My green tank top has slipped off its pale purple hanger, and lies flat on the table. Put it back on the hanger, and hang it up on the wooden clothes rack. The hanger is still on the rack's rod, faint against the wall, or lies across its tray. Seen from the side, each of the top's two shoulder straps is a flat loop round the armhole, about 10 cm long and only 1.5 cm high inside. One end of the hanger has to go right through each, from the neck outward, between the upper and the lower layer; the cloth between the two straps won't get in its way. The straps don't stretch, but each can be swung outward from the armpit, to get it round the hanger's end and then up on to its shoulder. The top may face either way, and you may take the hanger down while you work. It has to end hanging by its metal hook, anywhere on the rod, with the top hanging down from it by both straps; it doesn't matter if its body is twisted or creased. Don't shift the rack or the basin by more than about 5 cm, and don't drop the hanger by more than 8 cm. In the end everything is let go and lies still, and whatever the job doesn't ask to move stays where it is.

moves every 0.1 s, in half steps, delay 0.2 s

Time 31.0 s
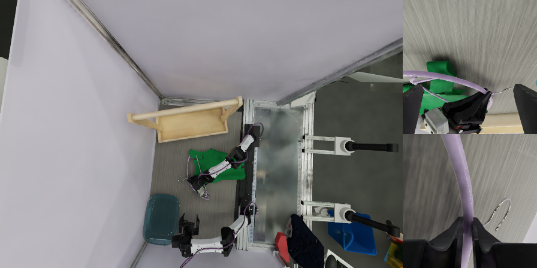C587 R474808173444570455431431477010 L479786115504599516400502507088

R491514511504510498490
R493514509502510498490
R497510508502508498490
R498504506
hold
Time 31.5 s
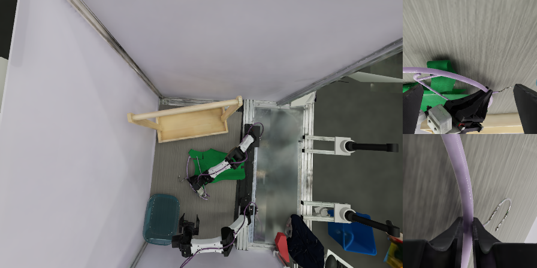C587 R474810174443571458430431479010 L479786115504599516400502507088

hold
hold
hold
hold
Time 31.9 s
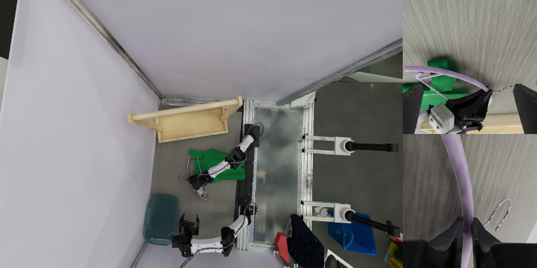C587 R473810174443571460429432480010 L479786115504599516400502507088

R496502504498500504490
R495504508496502506490
R488504521496508506490
R482506533498512506490
R478506548498518504490
R474506556498522504490
R473506564500526504490
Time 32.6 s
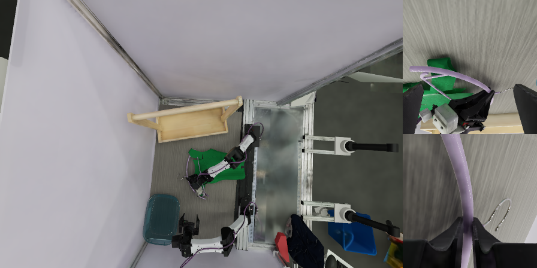C587 R471810176440570461430431483010 L479786115504599516400502507088

R473506566500528506490
R482506550500522506490
R486508547502520506490
R489510545502516506490
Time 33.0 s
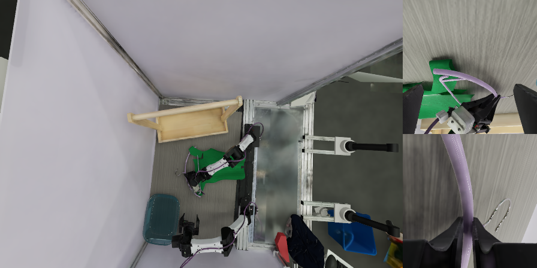C587 R466810184434568468430429491010 L479786115504599516400502507088

R489512545502516506490
R493512541502514506490
R493508535503510508490
R496506528503506508490
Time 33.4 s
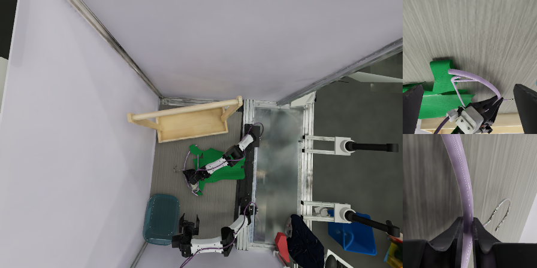C587 R464810190431567474431428496010 L479786115504599516400502507088

R498508524505504508490
R498506524505502508490
R498504528505502510490
R498504528505502508490
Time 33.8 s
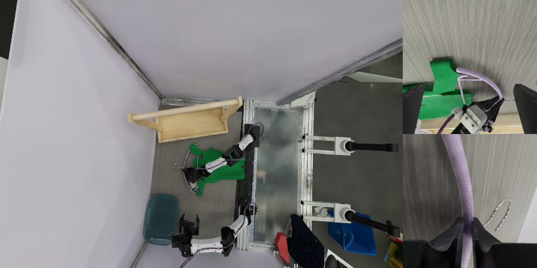C587 R463811193428566478433426498010 L479786115504599516400502507088

R500502524505500508490
R499494516502500506491
R501492510502498506490
R503492508
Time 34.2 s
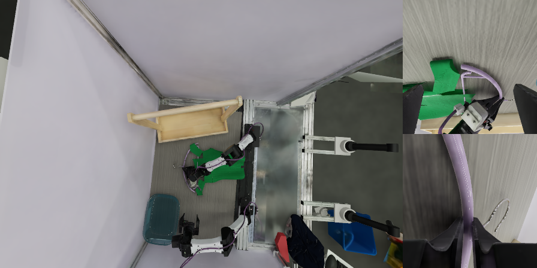C587 R462812196427565480434425498010 L479786115504599516400502507088

R503492508
R503494508
R502492506
R502492506
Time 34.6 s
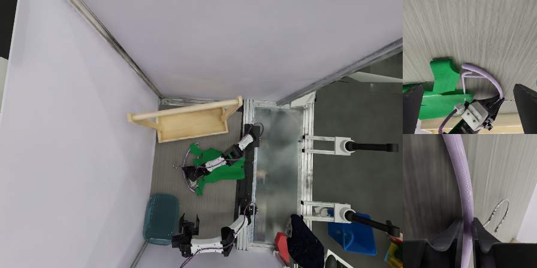C587 R462812196426564480435424497010 L479786115504599516400502507088

R502494506
R502494506
R502494502
R502494498
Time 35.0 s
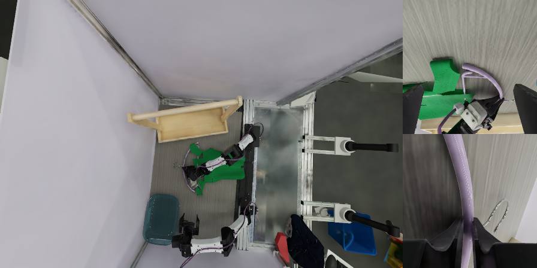C587 R462812197425563480436423497010 L479786115504599516400502507088

R502494496
R504494496
R502494496
R502494496
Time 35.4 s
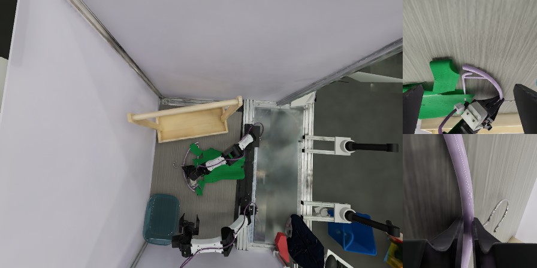C587 R462812197425563480436423497010 L479786115504599516400502507088

R500494496
R498496496
R498496496
R498496498
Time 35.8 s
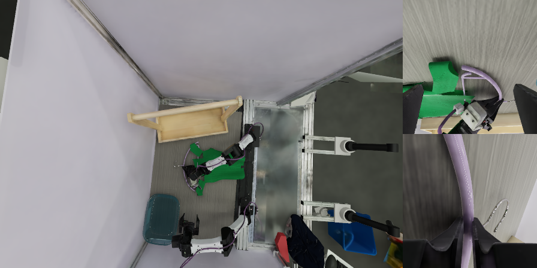C587 R463812198426564481435424496010 L479786115504599516400502507088

R498496498
R498496498
R498496498
R498496498
R498496498
R502494500
R508494501498496502490
R514494501498494502490
R518496501498492502490
R510494497498492502490
R502494496496494504490
